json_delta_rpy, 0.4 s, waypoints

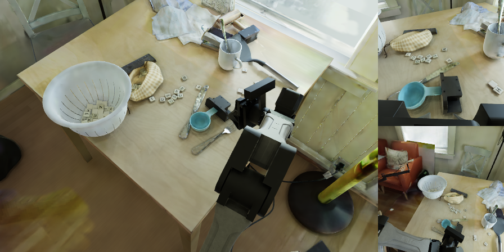R 491 -211 85, 78 47 -41, 47 -88 -11, 35. Camera 6 -5 819, 53 -6 -85, -12 -99 0

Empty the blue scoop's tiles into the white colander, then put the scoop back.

{"arm": {"position": {"x": -3.6, "y": 2.1, "z": 20.5}, "rotation": {"roll": -1.5, "pitch": -1.5, "yaw": 0.0}}}
